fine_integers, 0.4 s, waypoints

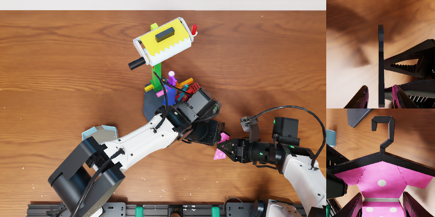R 201 -151 73, 27 74 -62, 21 -67 -71, 37. L 221 -118 105, -5 -62 -78, -30 -73 61, 23. Camera 29 36 909, 33 0 -94, 0 -100 0
20111,-15110,7330,-22717,-1018,-4261,3748,22089,-11784,10460,24331,-3942,641,2298

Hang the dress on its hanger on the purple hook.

20103,-15082,7356,-22703,-1020,-4259,3412,22048,-11742,10407,24332,-3933,633,0
